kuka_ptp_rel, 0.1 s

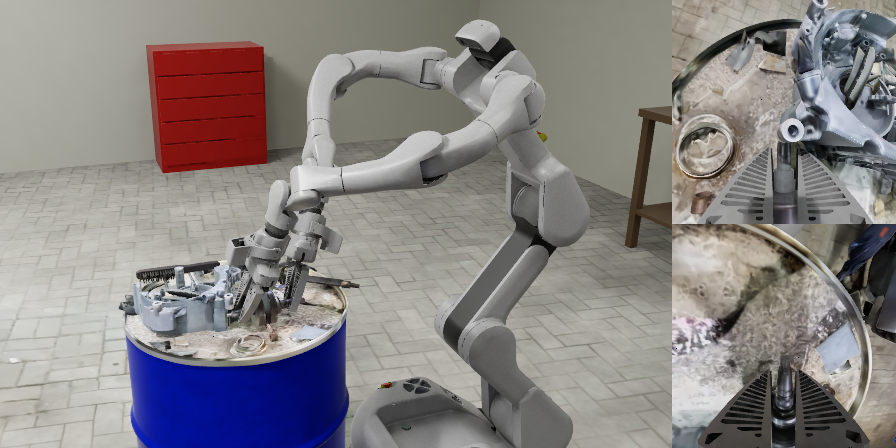R joints 46 -12 -130 -87 -18 4 35, 555 74 39, 32 22 -92, -9 97 21, 30. L joints -19 24 79 -51 -126 45 39, 684 83 41, 33 -21 -92, 8 -97 25, 30. Camera 1021 1686 865, -32 -88 -34, -94 34 0

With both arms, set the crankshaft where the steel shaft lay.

R: PTP_REL {A1 0.01, A2 0.02, A3 -0.01, A4 0.05, A5 0.03, A6 0.11, A7 0.05}
R: GRIP(23.7)
L: PTP_REL {A1 -0.01, A2 0.02, A3 -0.04, A4 -0.05, A5 -0.02, A6 0.01, A7 0.05}
L: GRIP(23.9)
